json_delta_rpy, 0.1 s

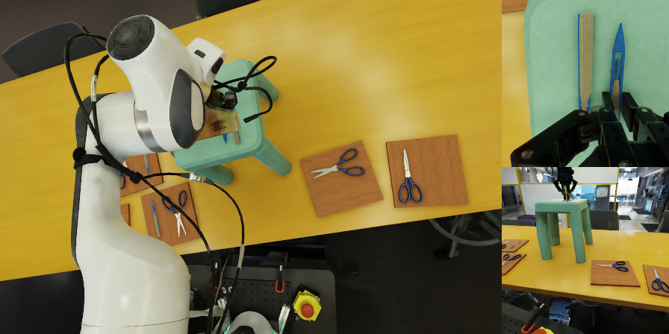R 654 28 341, 0 -1 -100, -20 98 -1, 11. Camera 452 -196 965, 11 22 -97, 3 -98 -22

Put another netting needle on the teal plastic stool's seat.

{"arm": {"rotation": {"roll": 0.1, "pitch": 0.2, "yaw": 0.0}, "grip": 0.29}}
